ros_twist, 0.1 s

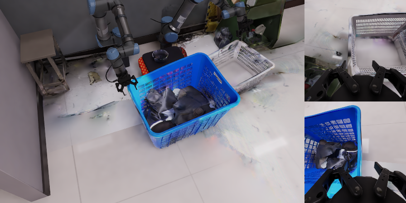R 685 -336 426, 44 18 -88, 5 -98 -17, 87. L 384 838 307, 52 13 -84, 19 -98 -3, 87. Camera 1612 -508 1650, -54 19 -82, 35 94 -1

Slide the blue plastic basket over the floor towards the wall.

right_twist: {linear: {x: 0.029, y: 0.013, z: -0.054}, angular: {x: 0.02, y: -0.01, z: 0.00}}
right_gripper: {position: 0.064}
left_twist: {linear: {x: 0.000, y: 0.000, z: 0.000}, angular: {x: 0.00, y: 0.00, z: 0.00}}
left_gripper: {position: 0.064}
